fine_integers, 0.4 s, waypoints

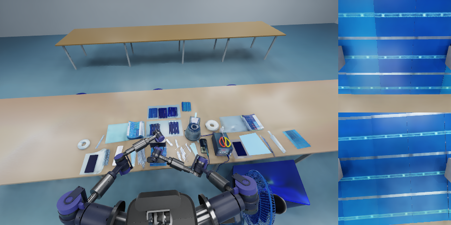R 455 47 18, 37 -4 -93, -10 -100 1, 90. L 575 39 18, 1 -1 -100, 4 100 -1, 89. Camera -109 -42 1320, 67 -3 -74, -7 -100 -2
45512,4702,1813,30559,-1477,5879,8980,57466,3922,1826,683,31352,-121,8922

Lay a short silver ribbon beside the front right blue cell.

45970,2883,5193,30627,-1460,5718,8958,57084,5850,5027,638,31405,-73,8404
